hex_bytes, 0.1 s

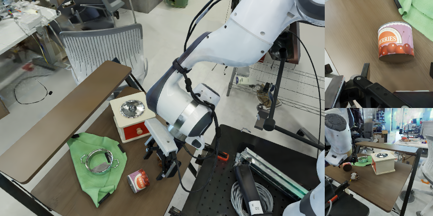R -38 762 413, -53 79 -32, -51 1 86, 89. Camera 829, 0 74 68, 100 0 0

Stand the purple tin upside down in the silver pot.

7F78088067FC81B802005
